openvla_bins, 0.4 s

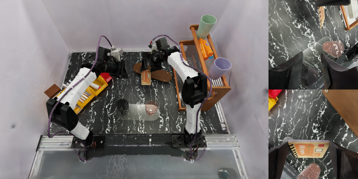R 82 -134 977, -57 13 81, 82 -5 58, 81. L -56 -82 869, 65 -1 76, 75 13 -64, 33. Camera 947, -2 -50 -86

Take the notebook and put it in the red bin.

110 120 119 109 114 160 113 130 119 133 128 132 124 96
